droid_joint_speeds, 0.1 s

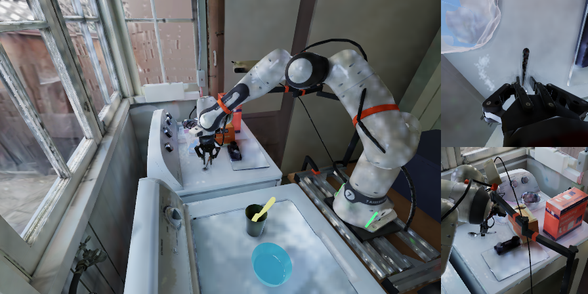R joints -59 48 15 -90 -2 132 -115, 478 -467 19, 5 17 -98, -93 38 2, 33. Camera 619 348 665, -21 -81 -55, -97 25 0

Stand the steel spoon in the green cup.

[0.01, 0.01, -0.01, 0.01, 0.01, 0.01, -0.01, 0.63]
